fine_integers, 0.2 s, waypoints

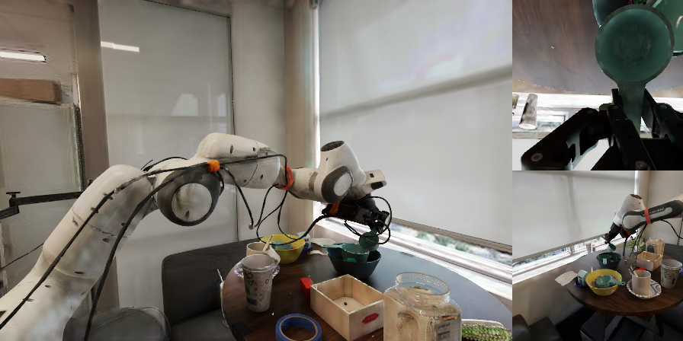R 875 0 150, 60 4 -80, -6 100 1, 23. Camera 169 -554 402, 44 90 -6, 90 -44 -2
87525,20,15011,-724,25018,309,2271

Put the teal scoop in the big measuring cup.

87657,567,15515,-1195,25012,331,5
